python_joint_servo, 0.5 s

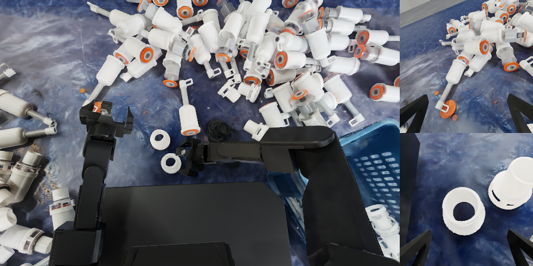R joints -45 21 112 -72 -44 9 1, 293 14 89, 3 71 -70, 100 -7 -3, 93. L joints -5 -11 -5 104 -6 -2 -32, 435 224 286, 92 0 -39, -12 -95 -29, 99. Camera 162 -11 955, 26 -6 -96, -4 -100 5
right.servo_j([-0.786, 0.374, 1.957, -1.249, -0.774, 0.149, 0.015])
right.gripper.move(0.093)
left.servo_j([-0.088, -0.187, -0.093, 1.817, -0.110, -0.027, -0.553])
left.gripper.move(0.099)

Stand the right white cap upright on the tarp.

right.servo_j([-0.850, 0.501, 1.942, -1.358, -0.882, 0.130, 0.187])
right.gripper.move(0.094)
